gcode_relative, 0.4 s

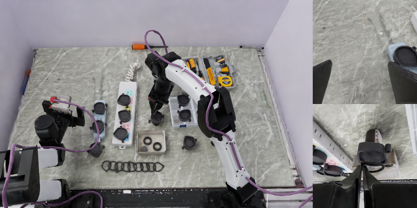R 339 -15 83, -9 16 -98, -38 -92 -11, 3. L 345 311 106, 98 -13 -17, -15 -98 -10, 88. Camera -160 -4 976, 51 -2 -86, -1 -100 1

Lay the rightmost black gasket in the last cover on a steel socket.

T1 G91 G1 X-0.6 Y0.8 Z-7.0 A-0.6 B0.8 C-0.2 S0.0
